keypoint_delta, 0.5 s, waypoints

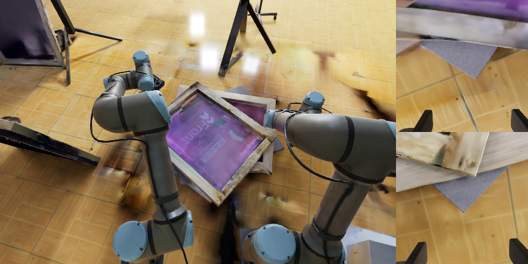R 461 1068 623, 0 100 -1, 42 1 91, 87. L -287 1068 907, 0 100 0, -59 0 -81, 87. Camera 1224, -2 85 53, 100 2 0

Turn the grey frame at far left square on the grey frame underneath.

R499518500517499538482499463 L501517500524500531475501463
